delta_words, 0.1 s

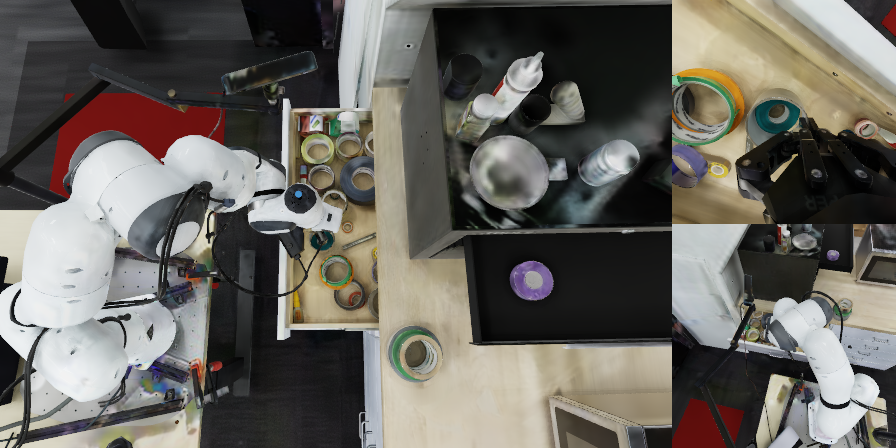R -64 1177 259, 5 100 3, -53 0 85, 2. Camera 1091, 0 97 22, 100 0 0

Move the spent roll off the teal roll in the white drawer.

R left 10 up 9 away 18 cw 5 close 2
